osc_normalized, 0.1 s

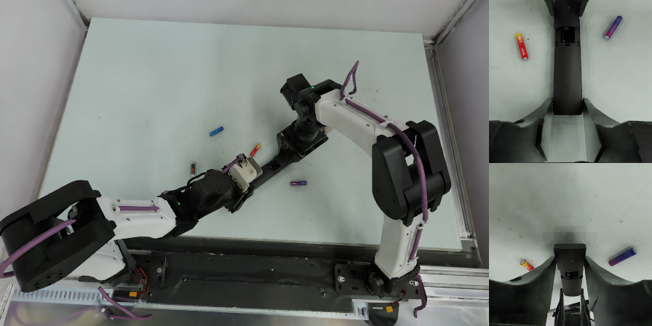R 314 -90 28, 0 1 -100, -77 -64 -1, 37. L 217 22 29, 55 -65 -52, -76 -65 0, 38. Camera -27 21 821, 36 1 -93, 5 -100 1

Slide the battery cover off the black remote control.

[0.002, -0.006, 0.000, 0.000, 0.000, 0.000, 1.00, 0.000, 0.000, 0.000, 0.000, 0.000, 0.000, 1.00]
